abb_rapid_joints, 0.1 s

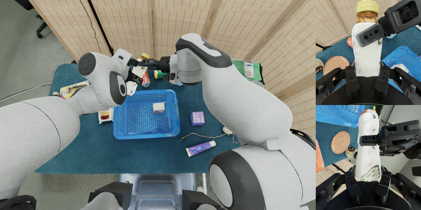R joints 7 35 12 -94 84 123 75, 673 132 257, 11 95 -31, -39 32 86, 58. L joints 13 8 -21 -131 -28 164 1, 624 160 224, 43 -23 -87, -48 -88 0, 51. Camera 244 1 858, 36 5 -93, 10 -99 -1
T_ROB_R: MoveAbsJ [6.7,35.1,11.9,-93.9,83.9,122.7,75.5], vmax, fine, tool0;
T_ROB_R: g_MoveTo 57.9;
T_ROB_L: MoveAbsJ [12.6,7.9,-21.0,-130.5,-27.6,164.0,0.9], vmax, fine, tool0;
T_ROB_L: g_MoveTo 51.3;

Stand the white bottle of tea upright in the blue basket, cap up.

T_ROB_R: g_MoveTo 17.6;
T_ROB_L: g_MoveTo 11.6;
